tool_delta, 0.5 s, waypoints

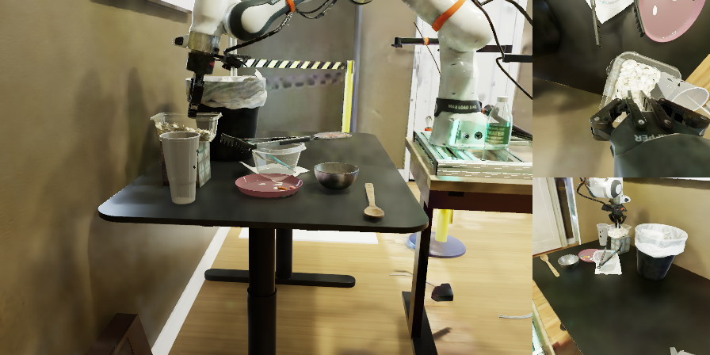R -207 184 1343, -20 98 -4, 22 0 -97, 23. Camera 388, 0 27 96, 100 0 0

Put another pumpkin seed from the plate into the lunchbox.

R578533444498508481506
